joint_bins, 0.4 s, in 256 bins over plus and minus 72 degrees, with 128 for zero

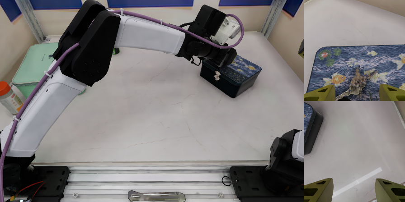R joints -25 69 71 -72 2 5, 224 -415 215, 29 -17 -94, -50 -86 0, 39. L joints -55 143 118 -3 0 1, 397 -263 117, 50 -72 -48, -82 -57 0, 40. Camera -150 -21 477, 67 2 -74, 1 -100 -3

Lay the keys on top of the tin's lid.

128 128 128 128 128 128 108 127 102 96 134 127 128 109
